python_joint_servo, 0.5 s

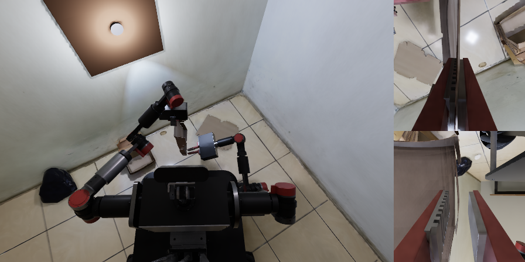R joints 122 -94 -94 -76 66 97 107, 341 -6 374, -8 92 -39, -100 -9 0, 15. L joints -163 -121 127 -61 -35 129 117, 430 65 548, 0 0 -100, 2 100 0, 1. Camera -129 -40 1490, 48 -1 -88, -2 -100 0
right.servo_j([2.128, -1.644, -1.634, -1.333, 1.157, 1.699, 1.861])
right.gripper.move(0.015)
left.servo_j([-2.848, -2.107, 2.210, -1.070, -0.615, 2.256, 2.049])
left.gripper.move(0.001)

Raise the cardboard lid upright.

right.servo_j([2.123, -1.641, -1.634, -1.326, 1.157, 1.696, 1.848])
right.gripper.move(0.020)
left.servo_j([-2.842, -2.110, 2.208, -1.067, -0.615, 2.260, 2.047])
left.gripper.move(0.000)
